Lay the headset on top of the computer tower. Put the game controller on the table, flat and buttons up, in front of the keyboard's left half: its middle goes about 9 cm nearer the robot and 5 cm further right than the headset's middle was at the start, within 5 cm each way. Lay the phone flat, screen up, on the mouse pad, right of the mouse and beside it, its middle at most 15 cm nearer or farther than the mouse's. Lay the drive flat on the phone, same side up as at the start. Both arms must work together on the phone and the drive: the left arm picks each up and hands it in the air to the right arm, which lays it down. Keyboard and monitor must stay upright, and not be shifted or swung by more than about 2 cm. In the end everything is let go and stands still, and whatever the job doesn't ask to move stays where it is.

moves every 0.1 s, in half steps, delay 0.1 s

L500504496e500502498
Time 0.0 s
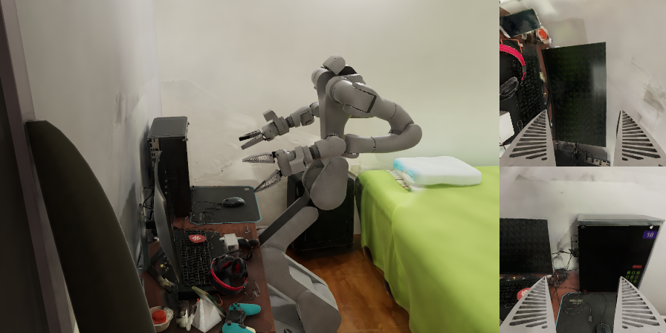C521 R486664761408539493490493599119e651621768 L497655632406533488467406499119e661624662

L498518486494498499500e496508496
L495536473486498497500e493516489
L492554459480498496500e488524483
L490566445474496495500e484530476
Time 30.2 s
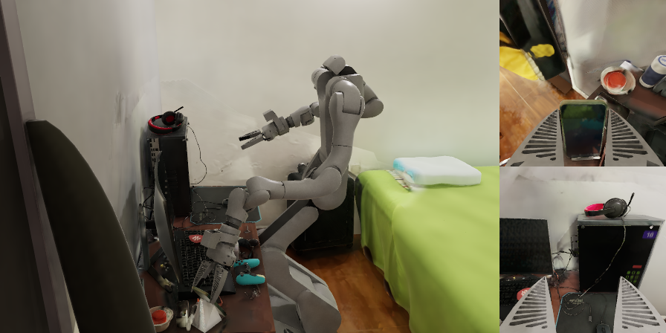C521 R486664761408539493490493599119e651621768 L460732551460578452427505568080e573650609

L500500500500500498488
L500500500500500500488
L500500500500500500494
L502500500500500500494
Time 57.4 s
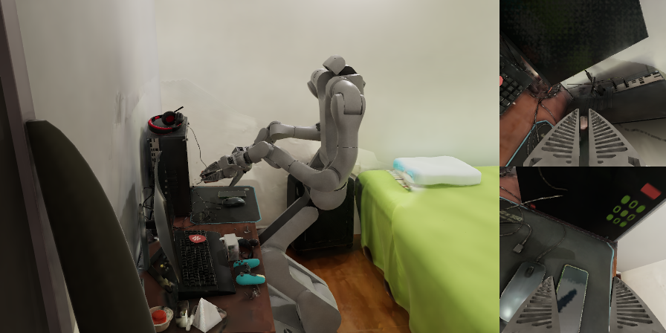C521 R466730805435573520470451582099e604657783 L443690718415546525470419550013e573659630

R451394283537442548500e566474499
R485382249525442551500e566470501
R515374246513446550500e560470502
R543382271503454543500e552470504
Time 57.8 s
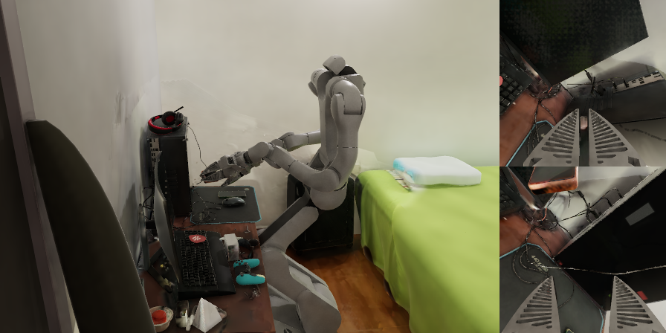C521 R457707761409542503466422553099e616652782 L443690717415546525470419550013e573659630

R552402320499466532500e538476504
R538438391498480518500e522484502
R517474456499492508500e508494501
R505490487
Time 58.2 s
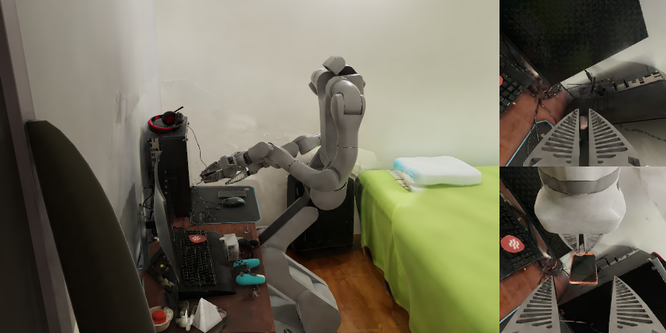C521 R465690730404524484471416546099e623648783 L443690717415546525470419550013e573659630

R503498494
R503500494
R501498494
R503500494
R500500496
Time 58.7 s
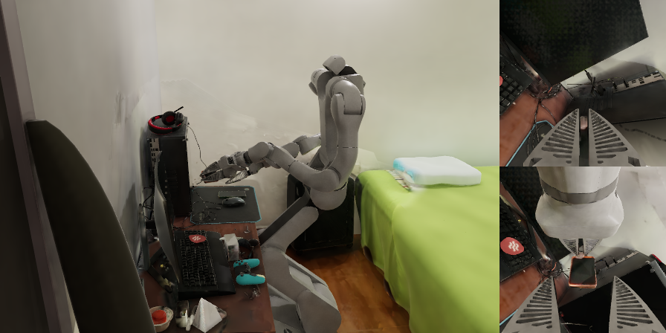C521 R465689730404523484472416546099e623648783 L443690717415546525470419550013e573659630

hold
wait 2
R480504498498498500495
R462510496498498502495
R466506500
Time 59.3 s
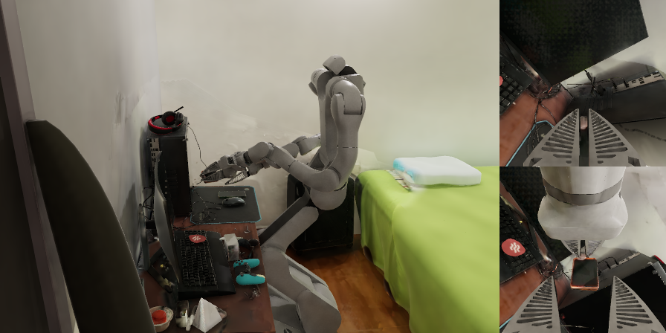C521 R463690728404523483471416547096e622649782 L443690717415546525470419550013e573659630

R468502501498500502495
R470502501496500500495
R470504501
R476502501
